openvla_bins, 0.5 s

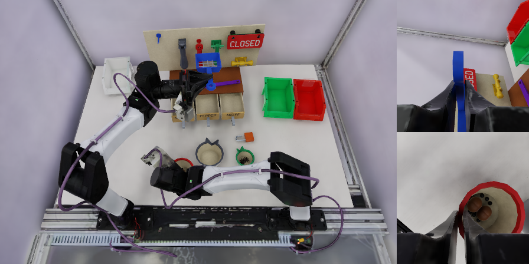R -94 157 910, -41 -16 90, 70 -68 19, 8. L 33 -163 783, 100 -6 0, 4 63 77, 9. Camera 957, -3 -49 -87

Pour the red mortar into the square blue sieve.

169 134 104 120 114 151 0 125 151 153 132 131 125 0
